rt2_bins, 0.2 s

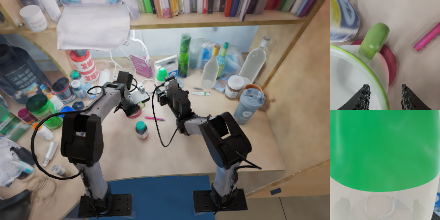R 471 -17 176, 91 41 -11, 41 -91 0, 61. L 408 124 73, 24 -15 -96, -84 -52 -13, 33. Camera -88 -14 897, 51 -1 -86, -4 -100 -1

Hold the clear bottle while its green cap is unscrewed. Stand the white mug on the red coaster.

0 128 128 128 128 128 128 146 125 130 140 128 128 128 162
